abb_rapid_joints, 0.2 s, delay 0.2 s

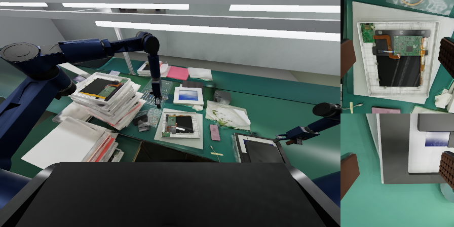R joints -52 -7 -91 -54 -41 -6, 284 -776 60, 0 1 -100, 19 98 1, 73. L joints -15 77 -53 70 -87 35, 468 72 268, 0 -1 -100, 100 -2 0, 74. Torso joints 45. Base. Camera 21 -1 721, 63 1 -78, 0 -100 -1
T_ROB_R: MoveAbsJ [-51.9,-7.4,-91.3,-54.1,-40.7,-6.3], vmax, fine, tool0;
T_ROB_R: g_MoveTo 73.5;
T_ROB_L: MoveAbsJ [-15.0,76.8,-52.7,70.2,-86.8,35.4], vmax, fine, tool0;
T_ROB_L: g_MoveTo 74.1;
Set_torso [45.5];
Set_base [0.0,0.0,0.0];

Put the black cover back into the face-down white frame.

T_ROB_R: MoveAbsJ [-52.5,-7.2,-90.9,-53.7,-40.2,-6.3], vmax, fine, tool0;
T_ROB_R: g_MoveTo 47.1;
T_ROB_L: g_MoveTo 75.0;
